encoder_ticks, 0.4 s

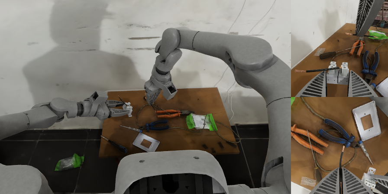R joints 50 -16 -113 -62 -57 63 9, 588 -11 154, 13 20 -97, -59 80 9, 3. L joints -30 63 119 -87 -64 -11 -27, 594 122 112, 40 -73 -55, -89 -45 -6, 47. Camera -58 24 917, 67 -1 -75, -5 -100 -3
2616,1870,759,1342,1400,2762,2155,3,1710,2769,3398,1059,1321,1918,1744,47

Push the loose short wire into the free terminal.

2574,1908,776,1460,1581,2680,2273,0,1925,2670,3326,1273,1234,1621,1658,4
